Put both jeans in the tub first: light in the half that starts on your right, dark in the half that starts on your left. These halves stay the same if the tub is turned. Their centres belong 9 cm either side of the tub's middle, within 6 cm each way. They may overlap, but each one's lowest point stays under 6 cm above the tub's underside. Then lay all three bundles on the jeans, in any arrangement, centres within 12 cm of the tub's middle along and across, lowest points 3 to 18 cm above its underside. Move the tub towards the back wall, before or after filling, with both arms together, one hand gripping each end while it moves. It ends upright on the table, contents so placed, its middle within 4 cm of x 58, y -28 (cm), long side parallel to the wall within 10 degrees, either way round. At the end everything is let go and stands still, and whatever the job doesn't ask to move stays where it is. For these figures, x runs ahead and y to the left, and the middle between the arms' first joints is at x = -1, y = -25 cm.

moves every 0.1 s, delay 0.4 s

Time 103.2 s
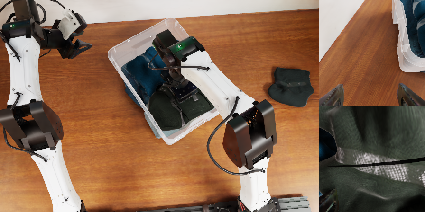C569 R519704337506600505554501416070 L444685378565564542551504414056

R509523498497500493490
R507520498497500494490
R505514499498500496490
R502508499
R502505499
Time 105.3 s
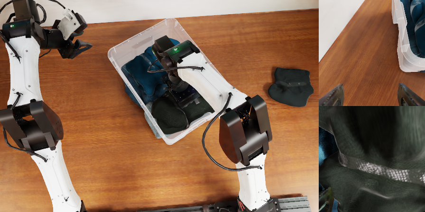C569 R521711336512599501553494416082 L444685378565564542551504414056

R524447508512496507512
R536461509508493504506
R531475507505494502500
R532481505504492501500
R535482503503491501500
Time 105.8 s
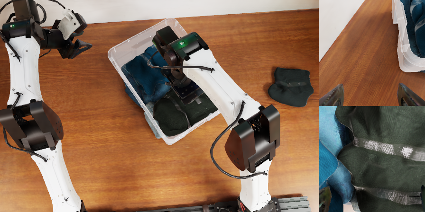C569 R521697335509599507554500416089 L444685378565564542551504414056

R542480506504490502500
R533478507505492503500
R531479506505491503500
R532481506505490503500
R539481507505489503500
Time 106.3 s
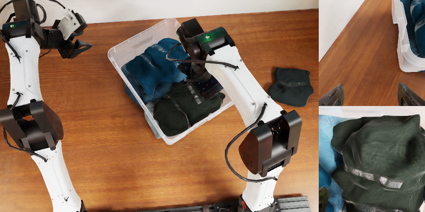C569 R536692336510599508559501419094 L444685378565564542551504414056

R530480506506491503500
R529480505506490503500
R532481505505489502500
R540481507505489502500
R531481506506491502500
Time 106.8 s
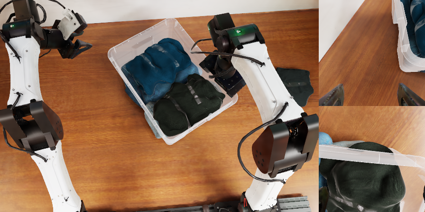C569 R552691338510599507564499423094 L444685378565564542551504414056

R529481506506490502500
R531481507506489502500
R539481508506489501500
R530481508506491501500
R529482510507490501500
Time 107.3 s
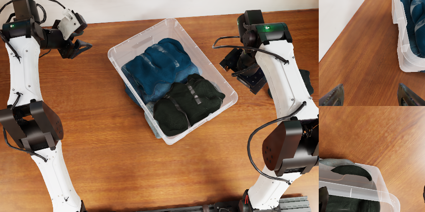C569 R566691340510599507569498428094 L444685378565564542551504414056

R532483513507489501500
R540484514507489501500
R531486514506491501500
R530490514505490501500
R532491515505489500500
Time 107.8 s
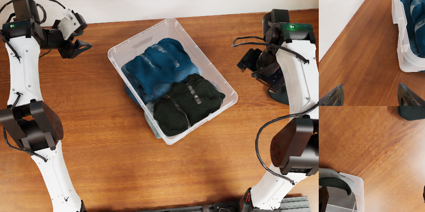C569 R580691339509599507576497435094 L444685378565564542551504414056

R540491514505489500500
R531490512505491500500
R531491512505490500500
R534492513505490500500
R540493512505490500500
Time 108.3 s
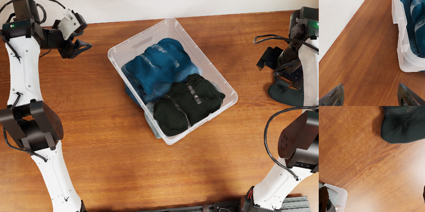C569 R596691342509599508581497441094 L444685378565564542551504414056

R532493509505491500500
R526491509505491500500
R521489511505491500500
R521489511505493500500
R519490508505494501500
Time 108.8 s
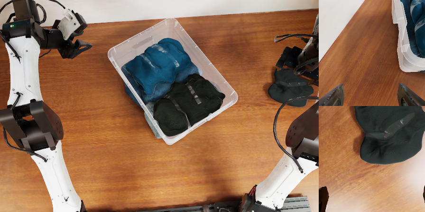C569 R611694344510599508585496448094 L444685378565564542551504414056

R516490507505495501500
R514489508505495501500
R512488508505496501500
R511489508506496500500
R510489507506497500500
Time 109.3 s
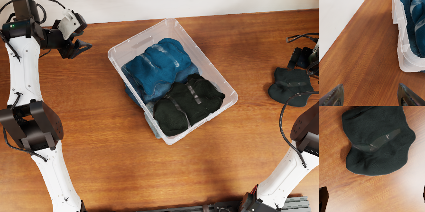C569 R620695345510599509589495454094 L444685378565564542551504414056

R510489506505497501500
R509489507505498501500
R507489506505498501500
R504487505505498501500
R503486506505499501500
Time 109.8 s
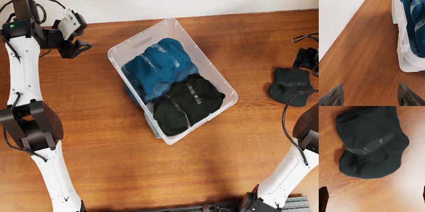C569 R623696345510599509590495457094 L444685378565564542551504414056

R503486506506499501500
R503488506506499501500
R502490503504499501500
R501490503504499500500
R500492502
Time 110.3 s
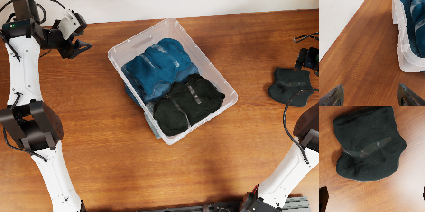C569 R625696346510599509591495458094 L444685378565564542551504414056

R499495500
R500495500
R500496500
R500496500
R500496499
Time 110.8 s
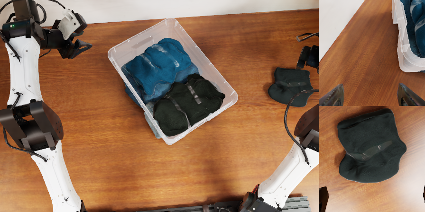C569 R625694347508599513591497459094 L444685378565564542551504414056

R500496499
R500496499
R500498499
hold
R500503499
R500503499
R500502499
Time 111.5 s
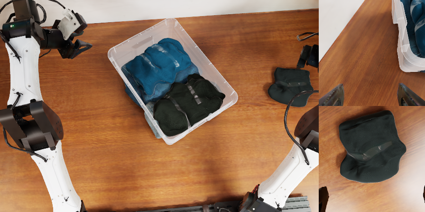C569 R625693347509599514591498459094 L444685378565564542551504414056

R500502499
hold
hold
hold
R500515503499502500500
R500530506
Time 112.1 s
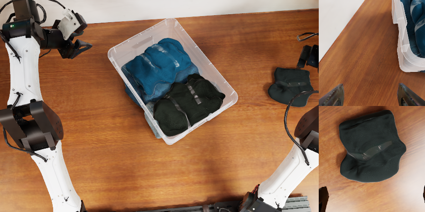C569 R625693347509599514591498459094 L444685378565564542551504414056

R498537505499503501500
R496541504498504501500
R496541505498504501500
R496539505498504501500
R497541505497503501500
R496543504496502501500
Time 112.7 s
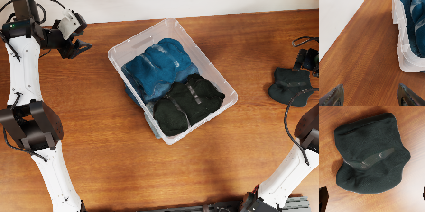C569 R626702349510598515591498458094 L444685378565564542551504414056

R496545503495501502500
R494540500494501502500
R494537500494500502500
R495533501495500501500
R495533501495500501500
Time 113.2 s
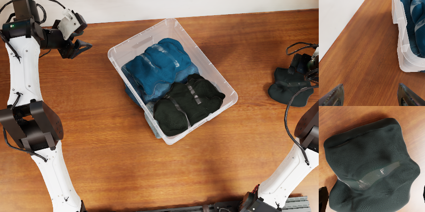C569 R628712352511598518589498454094 L444685378565564542551504414056

R494530499495500502500
R494529498495500502500
R494527499495500501500
R494529499495500502500
R494530499495500502500
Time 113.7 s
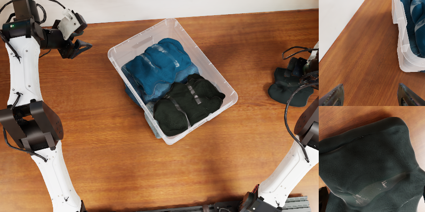C569 R628719353511598517589498454094 L444685378565564542551504414056

R494531499495500502500
R493527498495500502500
R493524498495500502500
R493522497495500502500
R493522498495500502500
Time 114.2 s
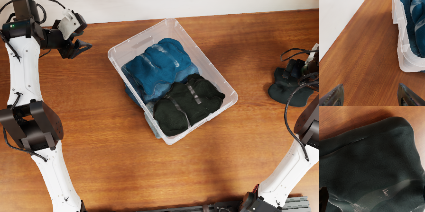C569 R628722353511598518589498454094 L444685378565564542551504414056

R493522498495500502500
R493522498495500502460
R494521498495500501460
R494516499496500501460
R493514498497499502460
R491516498497499503460
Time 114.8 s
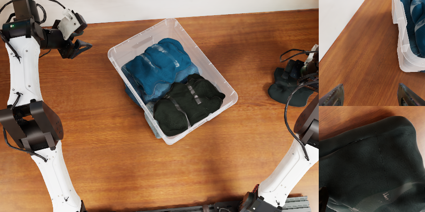C569 R628724353511598517588498453084 L444685378565564542551504414056

R491514496496499503473
R494508497498499502490
R494507497498499502490
R494507497498499502490
R495506497
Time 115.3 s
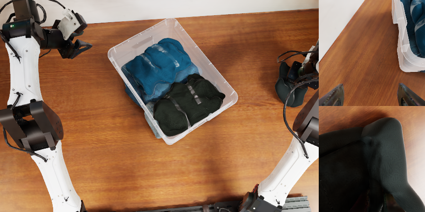C569 R629727353512598515588496453011 L444685378565564542551504414056

R495506497
R495506497
R495506497
R495506497
R495506497
R495506497
R495506497
R495506498
R496506498
R496506498
R496505498
R496505498
R496505498
R496505498
R496505498
R496505498
R496497498
R497489499
R498481500
R500474502
R504468506
R508461509505501499490
R511455512507501497490
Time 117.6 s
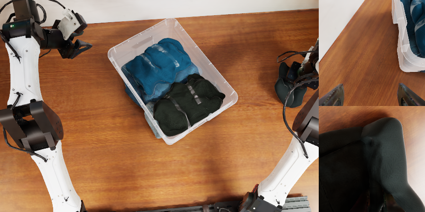C569 R628727353512598514588496453011 L444685378565564542551504414056

R513450515509501496490
R514454516510501495490
R514460516510501495490
R513466513509501495490
R513467512509501495490
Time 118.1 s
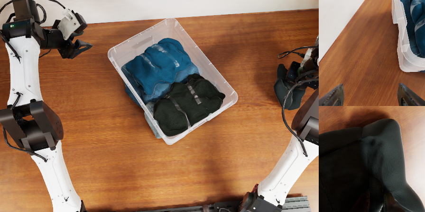C569 R624723349505600505589498454011 L444685378565564542551504414056

R513469512508501495490
R513469511508501495490
R512472510507501495490
R508480505505501496490
R506483503504500497490
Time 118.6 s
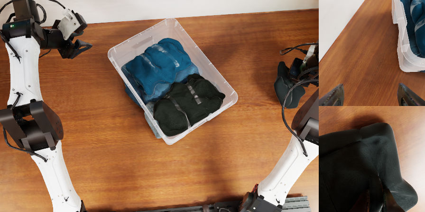C569 R625720351506600507589498454011 L444685378565564542551504414056

R505485501503500498490
R504486501503500498490
R504487501503500498490
R504491500
R503497499
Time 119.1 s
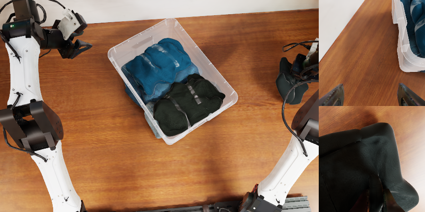C569 R626717353508599510589498454011 L444685378565564542551504414056

R502502499
R501503499
R500503500
R500503499
R500503499
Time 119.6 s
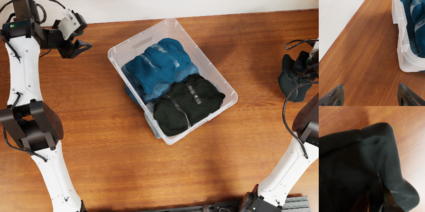C569 R627712354509599514589498454011 L444685378565564542551504414056

R500502499
R500503499
R500502499
R500503499
R500502499
R500493499
R500483499
R500470501503500498490
R502462504506500497490
R502457503507500496490
R502451504509501496490
R502449504510501495490
R501450503509501495490
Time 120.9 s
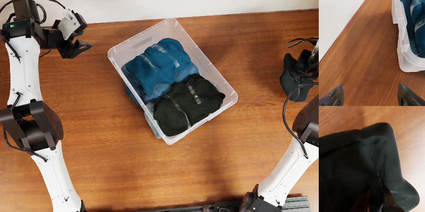C569 R627709353509599513589498454011 L444685378565564542551504414056

R498452501508501496490
R495454502509501496490
R484458501508499496490
R473460501507497497490
R461470501505495499490
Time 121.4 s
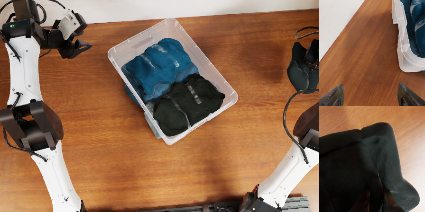C569 R627692354514596522589498454011 L444685378565564542551504414056

R451482501502494501490
R458495499500496502490
R458502499499496503490
R458504499499497502490
R461502500500497502490
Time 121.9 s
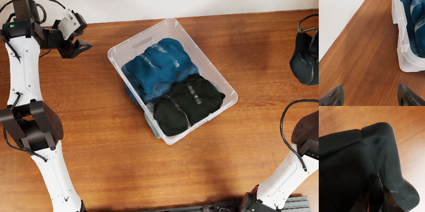C569 R623678355518593532590497456011 L444685378565564542551504414056

R459500500500497502490
R458499499500497502490
R462500500500497501490
R460501500500497501490
R458501499500497501490
